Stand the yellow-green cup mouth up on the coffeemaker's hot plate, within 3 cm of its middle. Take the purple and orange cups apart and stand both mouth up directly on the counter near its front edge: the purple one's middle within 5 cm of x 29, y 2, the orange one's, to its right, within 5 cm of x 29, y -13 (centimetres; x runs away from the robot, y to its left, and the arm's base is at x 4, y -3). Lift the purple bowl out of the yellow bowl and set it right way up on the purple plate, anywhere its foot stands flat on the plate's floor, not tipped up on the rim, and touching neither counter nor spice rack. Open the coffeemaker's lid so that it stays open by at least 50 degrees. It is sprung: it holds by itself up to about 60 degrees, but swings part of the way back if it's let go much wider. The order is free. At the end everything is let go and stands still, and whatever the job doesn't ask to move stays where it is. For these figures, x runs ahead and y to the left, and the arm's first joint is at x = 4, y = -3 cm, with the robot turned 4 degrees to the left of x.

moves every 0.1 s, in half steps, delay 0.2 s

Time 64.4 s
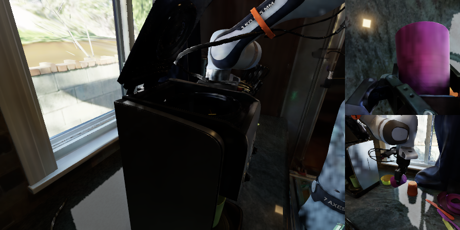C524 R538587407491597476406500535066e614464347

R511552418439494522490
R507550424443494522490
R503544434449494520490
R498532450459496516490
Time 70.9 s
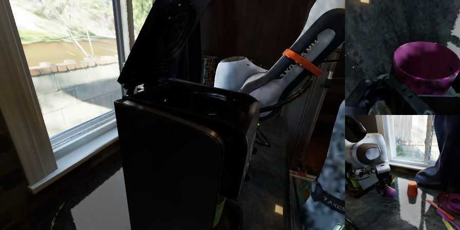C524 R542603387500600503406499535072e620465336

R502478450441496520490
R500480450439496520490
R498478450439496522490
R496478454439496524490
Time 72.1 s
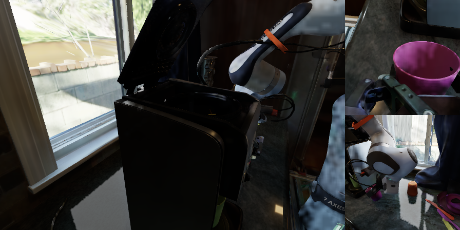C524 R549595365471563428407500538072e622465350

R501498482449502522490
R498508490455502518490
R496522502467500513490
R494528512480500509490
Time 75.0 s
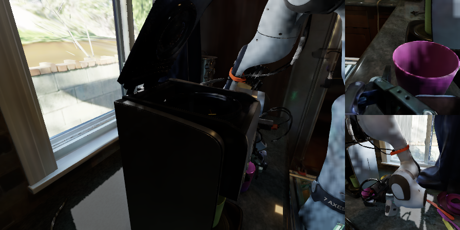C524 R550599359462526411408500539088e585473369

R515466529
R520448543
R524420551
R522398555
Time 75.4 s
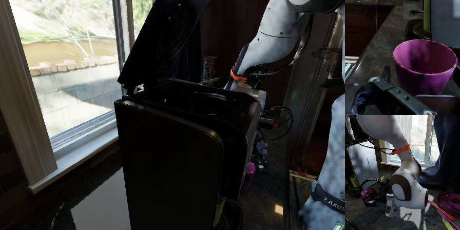C524 R551598362461527412408500540088e586473369

R514398553508500494500
R506406550516502491500
R494430546529504485500
R486454547541506480500
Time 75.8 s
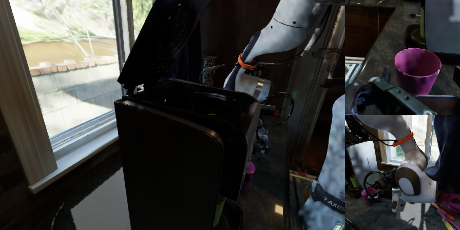C524 R554587370462530412408499539088e599469365

R482472545549508478500
R480482539551508476500
R481488535551508474500
R482492537553508474500
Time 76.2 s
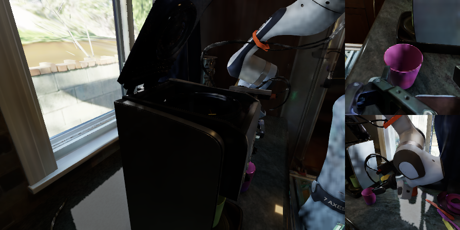C524 R551583379464551422409499541088e615465356

R482494539553510474500
R484496541553510474500
R486498543553510474500
R488498546553510472500
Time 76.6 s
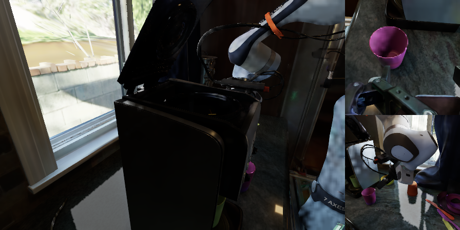C524 R546582386470574439410499544088e626465348

R488500546551510472500
R490500548551510472500
R490502550551510470500
R490504552553510470500
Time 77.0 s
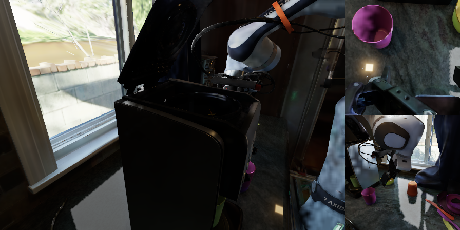C524 R543582393479590462411499546088e629466342

R490506552553508470500
R490508552551508470500
R490512554551508470500
R488516558551510470500
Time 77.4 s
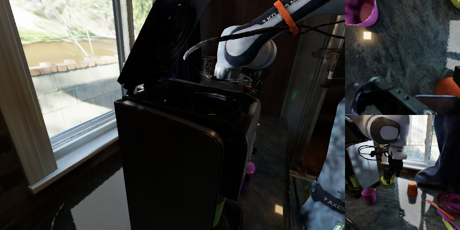C524 R540582400492599487413499549088e626465338

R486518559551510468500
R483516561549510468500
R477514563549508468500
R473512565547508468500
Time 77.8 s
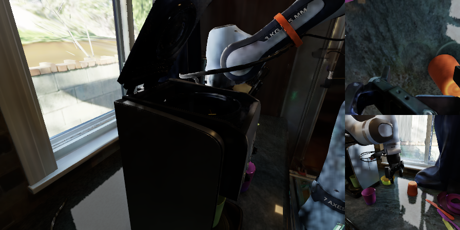C524 R538584407507599513415499552088e620465337

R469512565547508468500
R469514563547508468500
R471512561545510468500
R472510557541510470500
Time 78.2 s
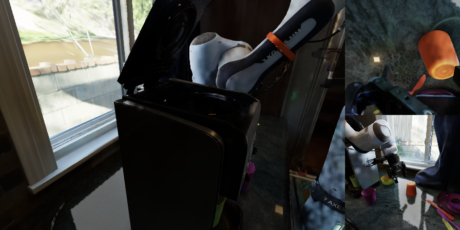C524 R536585414520592534416499554088e611464339

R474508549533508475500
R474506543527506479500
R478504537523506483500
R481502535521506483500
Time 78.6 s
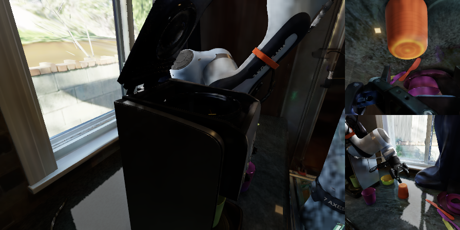C524 R533586420534580550417499556088e600465345

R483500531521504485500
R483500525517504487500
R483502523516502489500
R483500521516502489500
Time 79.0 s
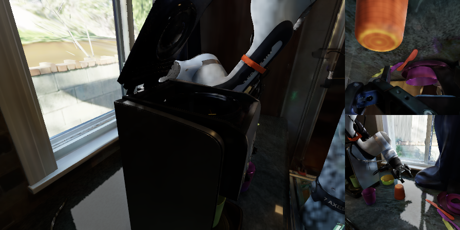C524 R532587424541571558419500558088e593467351

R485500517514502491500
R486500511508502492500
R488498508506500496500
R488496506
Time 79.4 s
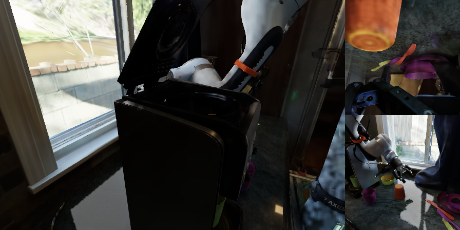C524 R531588426544566561419500559088e590468354

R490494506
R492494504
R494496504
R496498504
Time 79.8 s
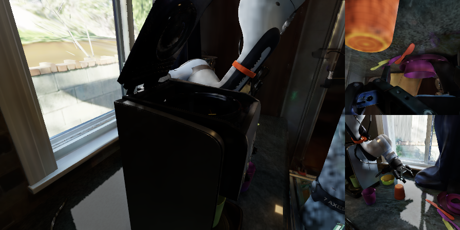C524 R530587426545565562419500559088e588468355

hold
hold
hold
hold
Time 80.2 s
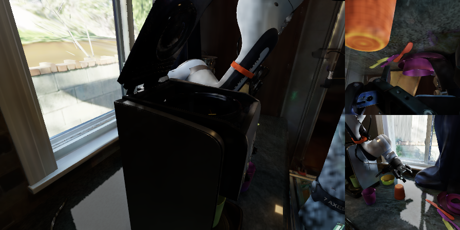C524 R530587427545564562419500559088e588469355

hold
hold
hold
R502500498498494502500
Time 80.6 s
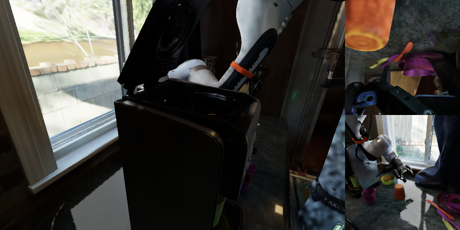C524 R530587427545564562419500559088e588468355

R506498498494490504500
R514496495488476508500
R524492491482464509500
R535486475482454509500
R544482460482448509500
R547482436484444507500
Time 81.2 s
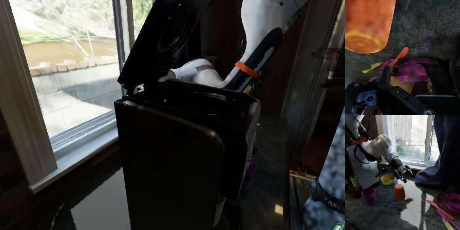C524 R529589427535570562413501549088e593467351

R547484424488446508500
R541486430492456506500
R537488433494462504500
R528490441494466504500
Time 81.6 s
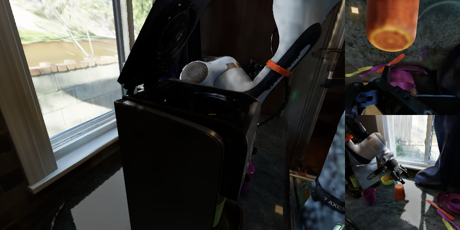C524 R533588419518575563404501526088e605465340

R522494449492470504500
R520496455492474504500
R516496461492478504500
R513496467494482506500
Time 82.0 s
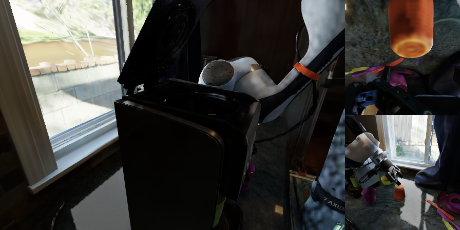C524 R536587412510576564401502513088e613465332

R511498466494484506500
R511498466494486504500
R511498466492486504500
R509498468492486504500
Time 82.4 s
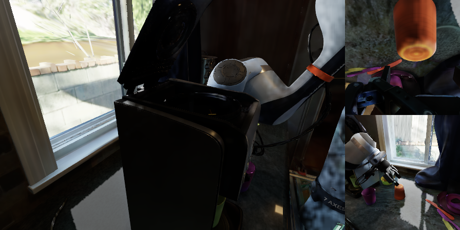C524 R537587409505577564400502506088e618465329

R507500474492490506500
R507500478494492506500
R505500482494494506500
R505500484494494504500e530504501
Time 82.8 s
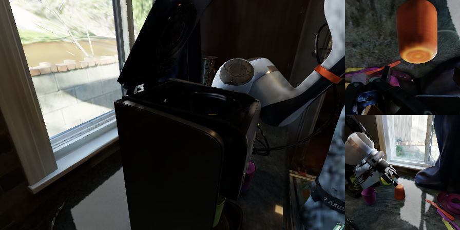C524 R537587408503577564400502503088e620466328

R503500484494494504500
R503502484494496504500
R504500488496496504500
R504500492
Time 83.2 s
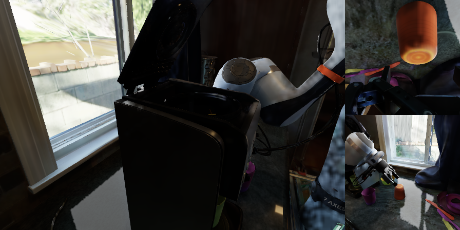C524 R537587407502578563400501502088e622466328

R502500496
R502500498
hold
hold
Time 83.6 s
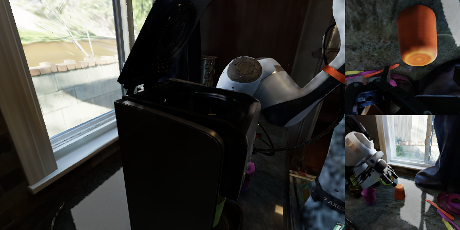C524 R538587406500578562400500500088e624466327

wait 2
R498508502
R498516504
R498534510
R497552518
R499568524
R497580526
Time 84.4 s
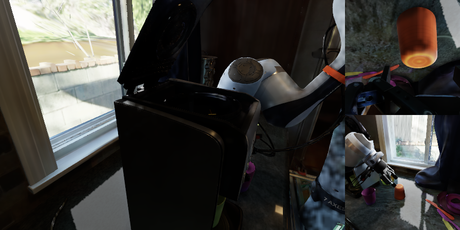C524 R538588405499579562400500499088e623466328

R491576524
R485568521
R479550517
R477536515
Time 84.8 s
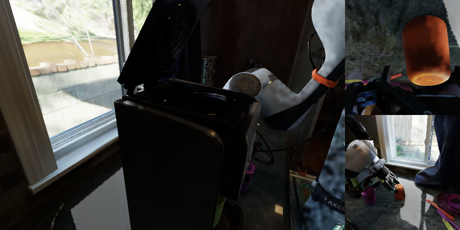C524 R541598408500579562400501499088e614465334

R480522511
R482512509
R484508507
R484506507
